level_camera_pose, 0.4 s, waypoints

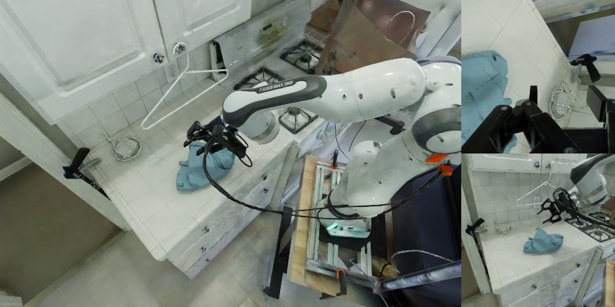R -134 711 488, -76 63 -16, -65 -76 9, 56. Camera 955, 0 84 55, 100 0 0
R466678372424563484435424509056

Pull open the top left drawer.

R459687358440578485421438494057
